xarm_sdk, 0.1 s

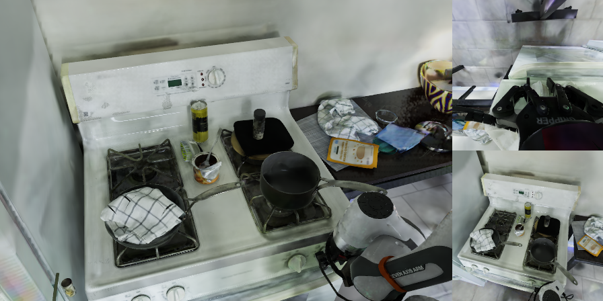R 325 -115 102, 20 -5 -98, 6 100 -4, 48. Camera -103 363 1039, 69 -25 -68, -33 -94 1
arm.set_servo_cartesian([324.5, -114.5, 102.1, -177.8, 11.6, 177.2])
arm.set_gripper_position(463)

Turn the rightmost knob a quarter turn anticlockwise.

arm.set_servo_cartesian([330.0, -113.1, 101.8, -172.9, 13.1, 179.2])
arm.set_gripper_position(414)
